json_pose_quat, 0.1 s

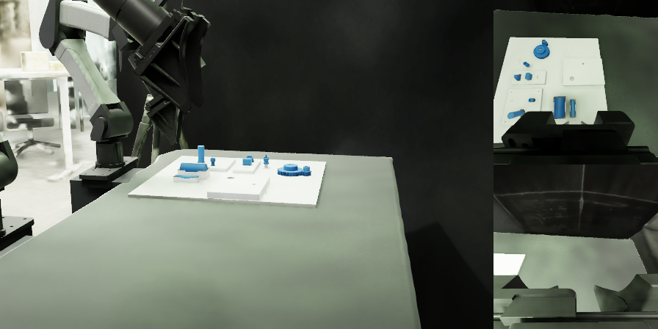R 337 -243 236, 75 2 -66, 3 -100 1, 73. L 179 178 104, 56 -5 -83, -3 -100 4, 24. Camera 558 -1025 333, -17 96 -22, 98 18 0
{"right": {"position": [0.337, -0.243, 0.236], "rotation": [0.000, -0.910, -0.018, -0.414], "gripper": 0.073}, "left": {"position": [0.179, 0.178, 0.104], "rotation": [0.022, 0.955, -0.010, 0.295], "gripper": 0.024}}

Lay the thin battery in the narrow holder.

{"right": {"rotation": [0.001, -0.910, -0.017, -0.414]}, "left": {"position": [0.172, 0.174, 0.132], "rotation": [0.028, 0.946, 0.010, 0.321], "gripper": 0.025}}
